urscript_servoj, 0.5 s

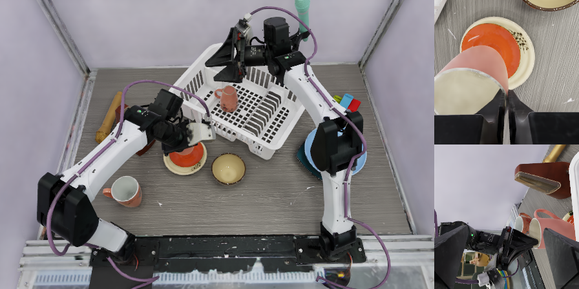R joints 20 123 118 -15 -61 54, 445 25 305, 13 98 -16, 29 -20 -94, 89. L joints -29 85 73 -54 14 53, 278 131 149, 21 -40 -89, -98 -12 -18, 5. Camera -166 8 944, 50 2 -87, -1 -100 -2
servoj([0.3408, 2.1490, 2.0597, -0.2619, -1.0662, 0.9369]) # right
rq_move(1) # right
servoj([-0.5092, 1.4826, 1.2702, -0.9469, 0.2454, 0.9285]) # left
rq_move(241) # left

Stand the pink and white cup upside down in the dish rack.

servoj([0.3999, 2.1487, 2.0767, -0.0351, -1.2292, 1.4692]) # right
rq_move(0) # right
servoj([-0.4770, 0.8471, 0.7155, -0.2635, 0.3087, 0.9060]) # left
rq_move(255) # left
